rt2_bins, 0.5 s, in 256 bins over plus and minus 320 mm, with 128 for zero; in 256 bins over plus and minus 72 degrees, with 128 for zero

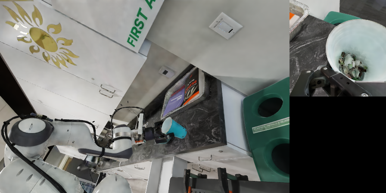R 406 100 363, 33 -65 -68, -89 -45 0, 83. Camera 67 -538 737, 57 80 -21, 24 -40 -88

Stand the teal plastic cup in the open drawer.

0 128 128 128 128 128 128 15
